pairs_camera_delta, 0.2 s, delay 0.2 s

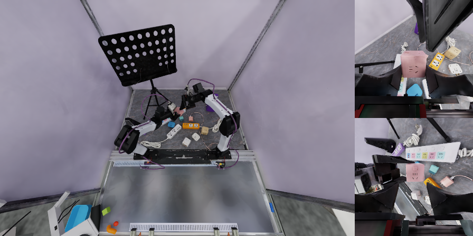R 53 -84 870, -73 22 65, 64 -12 76, 85. L 0 -50 910, 79 -39 47, 58 71 -39, 60. Camera 941, -1 -48 -88

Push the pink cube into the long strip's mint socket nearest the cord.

R: grip=-1 | L: position x=+4 y=-15 z=-18 rotation rx=+4.1 ry=+2.5 rz=-0.3 grip=-14
